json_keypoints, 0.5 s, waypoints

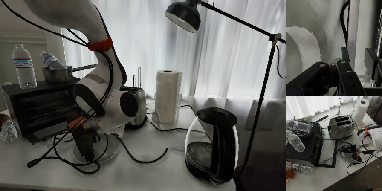R 472 105 56, 29 77 -58, 21 54 82, 26. Camera 47 -304 403, 90 30 -33, 32 -95 2
{"arm": {"points": [437.4, 12.9, 125.6, 467.1, 92.5, 37.9, 476.5, 117.0, 75.1]}}

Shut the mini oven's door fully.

{"arm": {"points": [439.7, 17.6, 119.2, 470.5, 96.7, 31.5, 479.9, 120.9, 68.1]}}
